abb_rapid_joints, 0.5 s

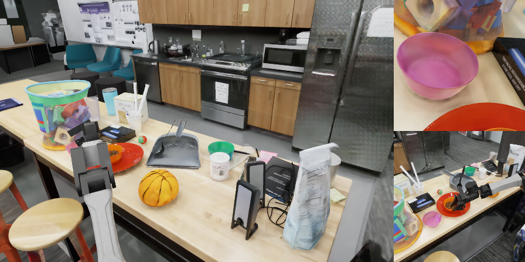R joints 51 138 116 -1 -9 -21, 413 532 58, 45 81 -38, 89 -36 27, 32. Camera -201 -324 612, 79 44 -44, 47 -88 -3
MoveAbsJ [51.2,137.5,116.0,-1.0,-9.2,-20.9], vmax, fine, tool0;
g_MoveTo 32.2;

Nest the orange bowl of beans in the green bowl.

MoveAbsJ [51.2,139.2,117.1,-1.4,-9.2,-20.6], vmax, fine, tool0;
g_MoveTo 0.0;
